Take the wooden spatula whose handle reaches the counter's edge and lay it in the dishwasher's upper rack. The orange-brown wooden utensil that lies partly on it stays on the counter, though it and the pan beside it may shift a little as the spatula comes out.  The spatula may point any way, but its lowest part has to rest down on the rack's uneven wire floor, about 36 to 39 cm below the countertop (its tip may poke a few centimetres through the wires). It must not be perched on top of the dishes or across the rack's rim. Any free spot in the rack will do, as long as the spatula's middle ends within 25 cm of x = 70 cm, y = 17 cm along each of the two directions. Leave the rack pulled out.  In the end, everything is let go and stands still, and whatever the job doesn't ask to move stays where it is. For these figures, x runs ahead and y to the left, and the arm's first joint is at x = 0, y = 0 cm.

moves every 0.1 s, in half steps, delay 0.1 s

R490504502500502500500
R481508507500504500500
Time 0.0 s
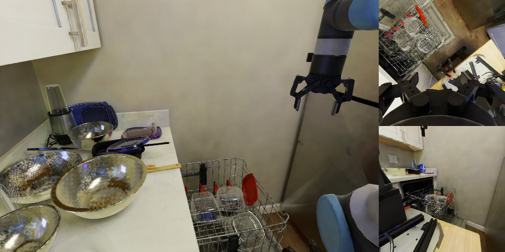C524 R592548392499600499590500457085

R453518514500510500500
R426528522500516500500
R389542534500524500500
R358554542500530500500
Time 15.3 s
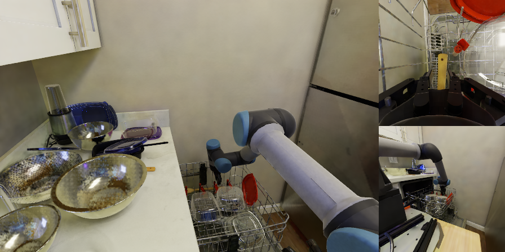C524 R545700502517597515514513402032

R490302499492498509540
R486286495488498513540
R480292493483498519540
R477302490479498524540
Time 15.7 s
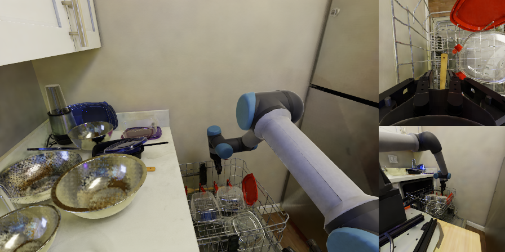C524 R543679501514598512514510402036

R478328488479498524540
R480350490480498522530
R485384492485498516516
R488412495489498512513
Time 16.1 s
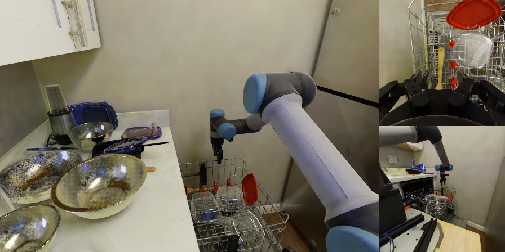C524 R541659500505600503514503401074

R493438499493498507507
R496458502497498506500
R499472504
R500478506
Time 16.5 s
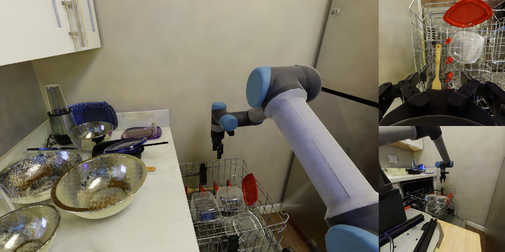C524 R539652499501600499515499401085

R500484506
R500486506
R502488504
R500492503
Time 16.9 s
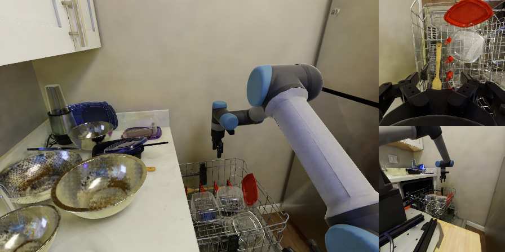C524 R539651499500600500516500401085

R500494503
hold
hold
hold
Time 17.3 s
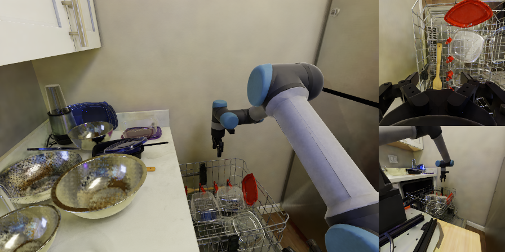C524 R539649499500600500516500401085

hold
hold
hold
hold
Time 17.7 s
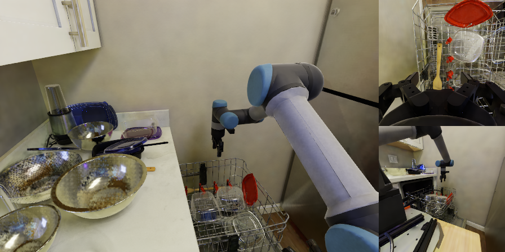C524 R539649500500600500516500401085

hold
hold
hold
hold
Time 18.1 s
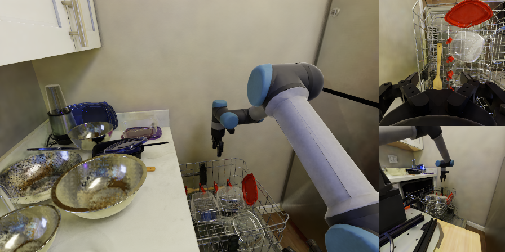C524 R539649500500600500516500401085

hold
hold
hold
hold
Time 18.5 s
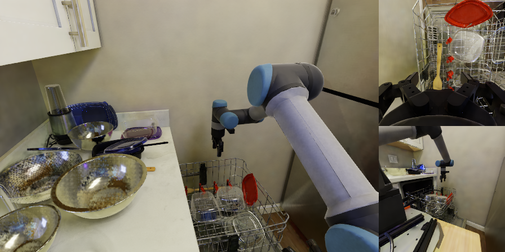C524 R539649500500600500516500401085

done
